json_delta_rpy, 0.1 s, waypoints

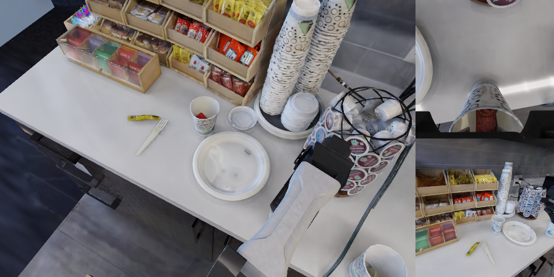R 402 -61 103, 7 -2 -100, -16 -99 0, 37. Camera 150 -8 769, 46 28 -85, 51 -86 0

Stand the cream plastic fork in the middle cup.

{"arm": {"position": {"x": -0.4, "y": 0.1, "z": 15.6}, "rotation": {"roll": -0.2, "pitch": -0.4, "yaw": -0.1}}}
